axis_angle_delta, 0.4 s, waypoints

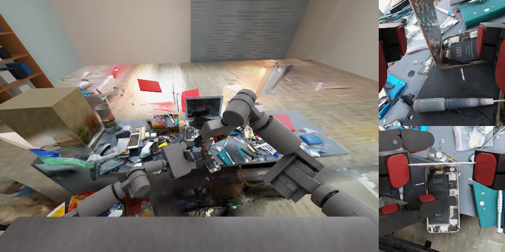R 676 -111 145, 40 14 -91, 33 -94 0, 52. L 665 -90 64, 55 -74 -38, -82 -39 -42, 106. Base. Camera 131 1 756, 75 0 -66, 0 -100 0

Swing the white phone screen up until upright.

right position: 0.8 0.3 0.2; gripper: 4.1
left position: -0.1 0.1 -0.2; rotation: 1.00 0.09 0.02 1.2
base: 0.0 0.0 0.0
